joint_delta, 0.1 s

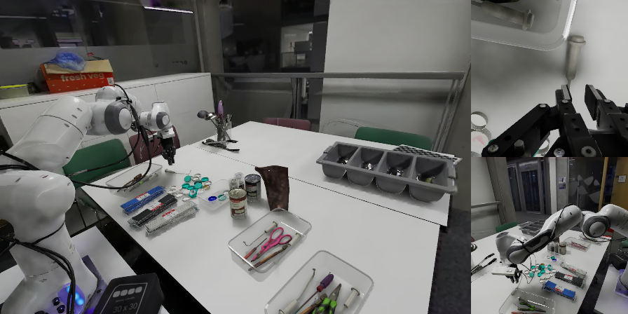R joints 34 59 2 -59 -3 117 100, 632 440 74, -2 -4 -100, 89 46 -3, 23. Camera 27 -674 627, 65 64 -41, 68 -73 -7

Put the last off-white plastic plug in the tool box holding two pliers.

R498500499479514534538501
